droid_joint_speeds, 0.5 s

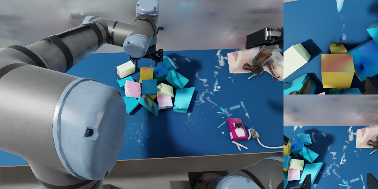R joints -72 -53 -113 -77 81 15, 372 -348 425, 48 -2 -87, -1 -100 2, 88. L joints -109 -117 -92 -61 89 -12, 557 -54 100, -1 -2 -100, -13 -99 2, 87. Camera 61 -3 774, 45 -3 -89, -5 -100 1

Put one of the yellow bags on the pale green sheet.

[0.00, 0.00, 0.00, 0.00, 0.00, 0.00, 0.00, -0.02, -0.07, -0.03, 0.09, 0.03, -0.03, 0.00]
